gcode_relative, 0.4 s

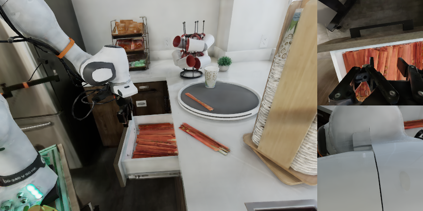R 406 0 30, -1 2 -100, 70 71 1, 53. Camera 194 -595 456, 48 72 -50, 80 -59 -8

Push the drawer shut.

G91 G1 X-22.8 Y39.6 Z-14.7 A-0.7 B0.8 C4.1 S54.0
